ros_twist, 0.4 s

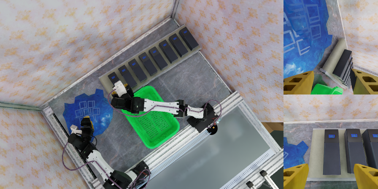R 468 8 216, 73 -12 -68, -15 -99 2, 63. L 461 282 148, 64 -53 -56, 44 -34 83, 51. Camera 241 35 1424, 10 -9 -99, -66 -75 0

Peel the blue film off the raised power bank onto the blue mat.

finished: true
